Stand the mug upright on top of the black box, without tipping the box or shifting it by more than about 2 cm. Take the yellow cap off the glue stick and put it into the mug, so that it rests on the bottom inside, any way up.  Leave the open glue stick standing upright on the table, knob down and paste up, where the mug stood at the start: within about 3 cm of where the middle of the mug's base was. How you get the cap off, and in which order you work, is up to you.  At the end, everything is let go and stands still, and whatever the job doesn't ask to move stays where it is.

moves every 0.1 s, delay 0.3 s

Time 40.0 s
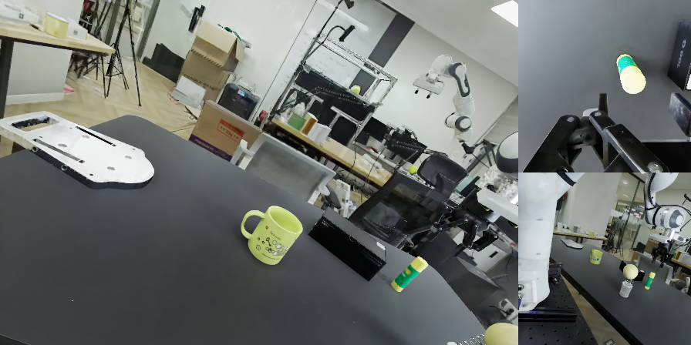C521 R658545381501600500409501541060e635434272

hold
hold
hold
hold
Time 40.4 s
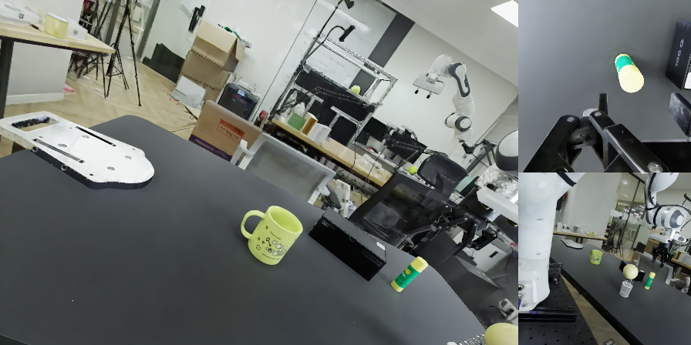C521 R658545382500600499409501540060e635435273

R500510500
R500521500
R500529501501500500494
R500531503501501500494
R502529505502501499495
R503522505
R503517506503500498500
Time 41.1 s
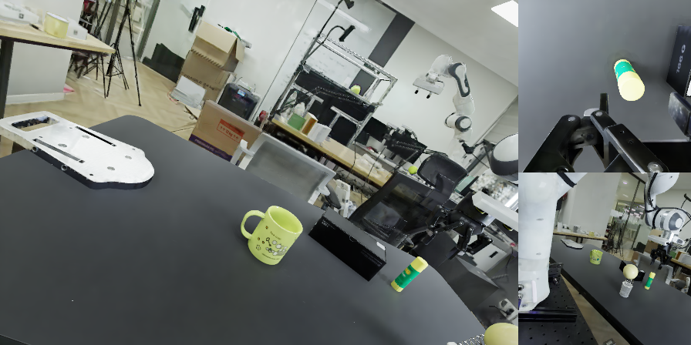C521 R657551381499600497409500540054e636437274

R504513506503500498500
R504511506503500498500
R505511506503500497500
R505512506503500497500
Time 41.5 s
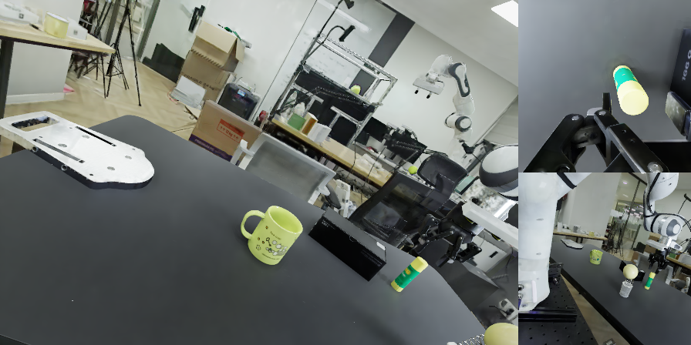C521 R656557381498600497409499540054e637440276

R505512506503500497500
R505510506503500497500
R505507506503500497500
R505504506503500497500
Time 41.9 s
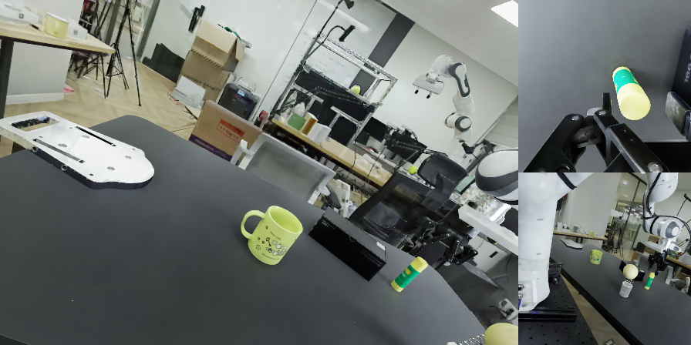C521 R656560381497600497409499540054e637441277

R506502506503500497500
R506502505503500497500
R505502504502500497500
R503502501
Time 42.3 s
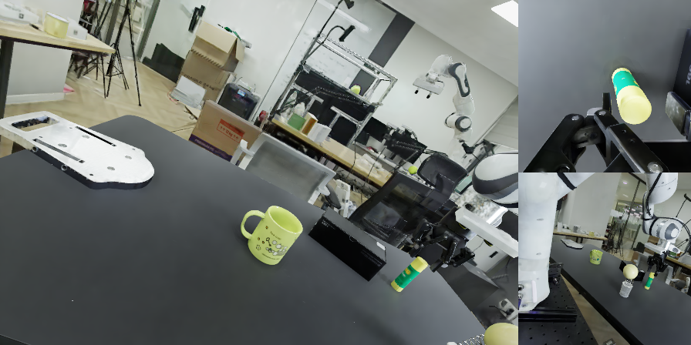C521 R656561382497600498409498540054e637441277

hold
hold
hold
hold
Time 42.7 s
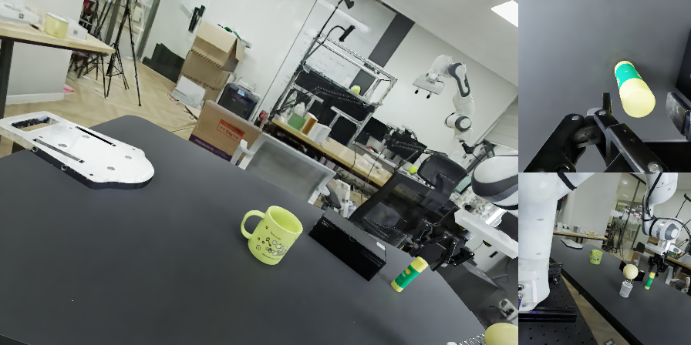C521 R658561383500600500408500540054e637442278

R500500498
R500500498
R500500498
hold
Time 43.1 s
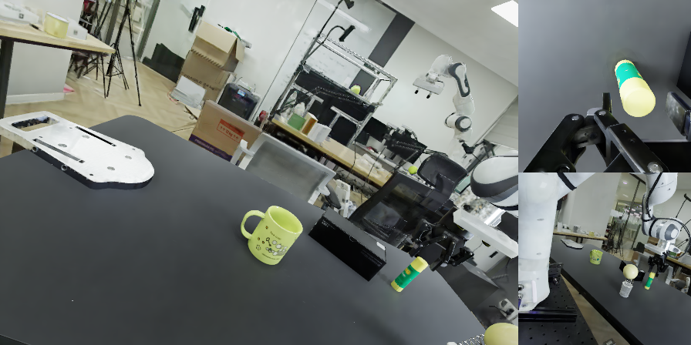C521 R658561383500600500409500540054e637442278

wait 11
R500499499500500500460
R500499499500500500460
R500499499500500500460
R500500500500500500460
R500500500500500500467
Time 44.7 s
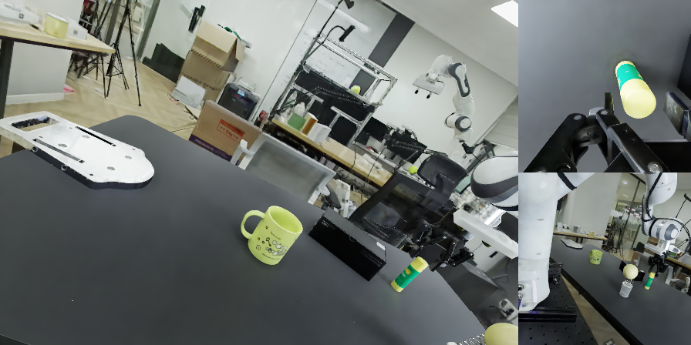C521 R658561382500600500409500540042e637442278

R500500500500500500470
R500500500500500500470
R500500500500500500470
hold
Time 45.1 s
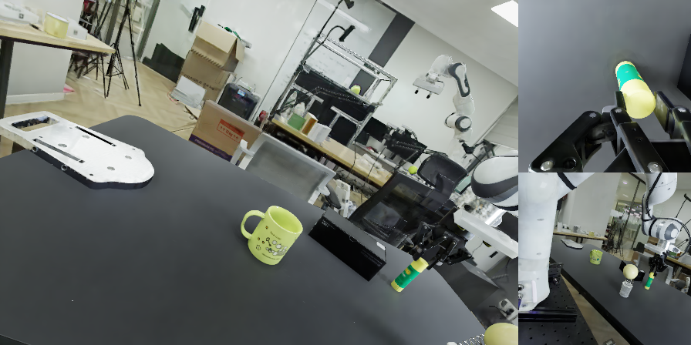C521 R658561382500600500409500540030e637441277

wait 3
R500492500
R500485500
R500477500
R499473499
R498470496
R496469494497500502490
R490462493497500502490
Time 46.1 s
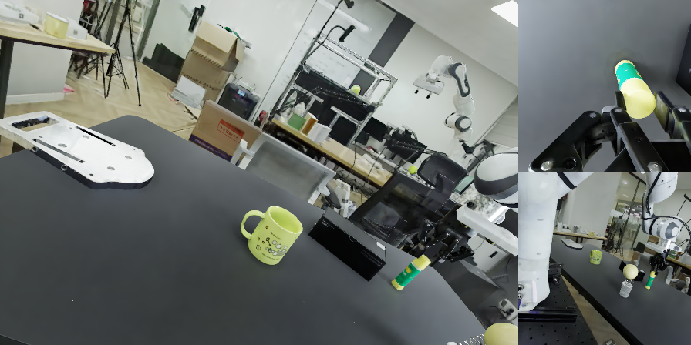C521 R659557384501600502409501540030e636439276

R485455493497500503490
R470464491497497503490
R457476488497494504490
R447489486497491504490
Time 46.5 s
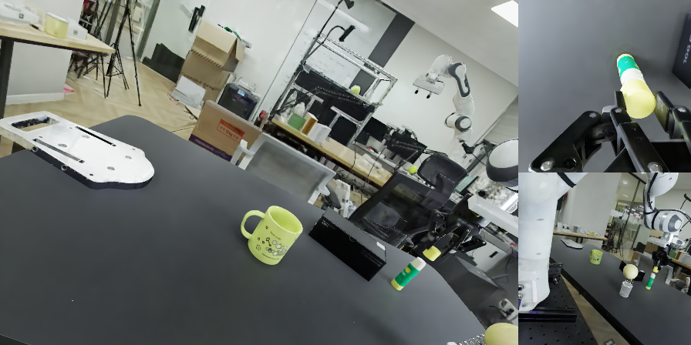C521 R658545384503600502408502540030e634435273

R458497486497493504490
R458500487498492503490
R457501488498491503490
R452501489499490503490
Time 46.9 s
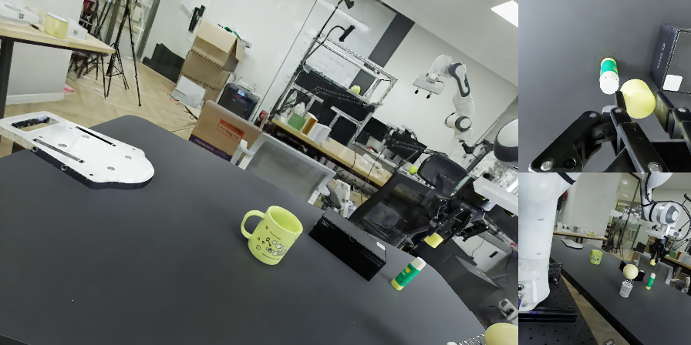C521 R646541381502600501406502534030e631430270

R461500493500491502490
R460500493500491502490
R459500493500490502490
R454500492501489502490
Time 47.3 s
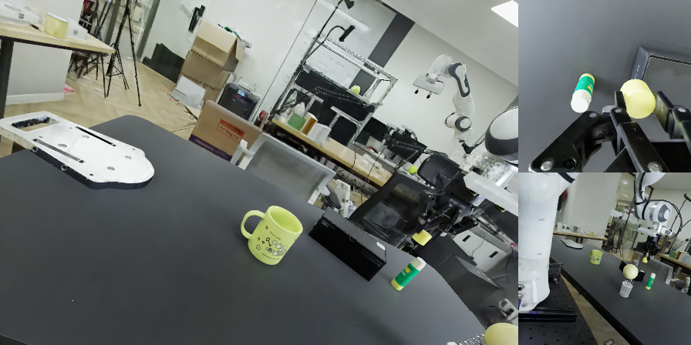C521 R635542379501600499404502528030e628428269

R463499494501490501490
R462499493501490501490
R461499493500489501490
R456500493500488501490
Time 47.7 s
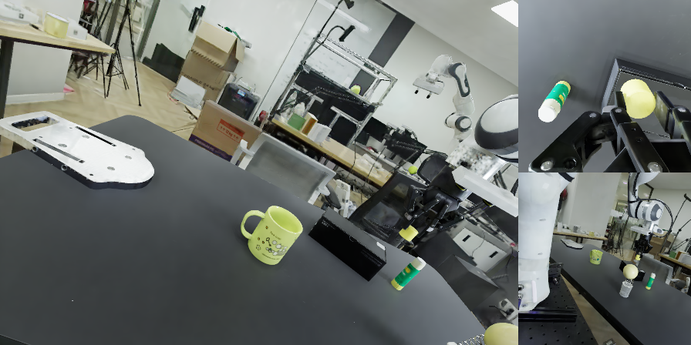C521 R623543377501600499402501520030e625427268

R465500495500490501490
R463500495501490500490
R462500495501490500490
R456500494501489500490
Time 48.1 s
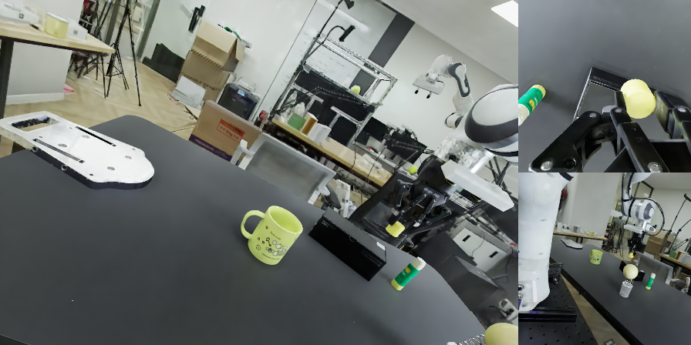C521 R612543374500600499401500512030e622425267

R465499496500491501490
R463499496500491501490
R462499496501490501490
R456500495501489501490
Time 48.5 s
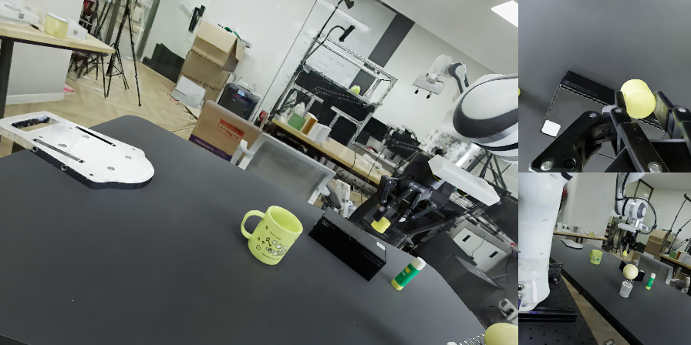C521 R600544372501600499400501504030e619425267

R464499496501491500490
R463499496500491500490
R461499496500491500490
R456500495500490501490
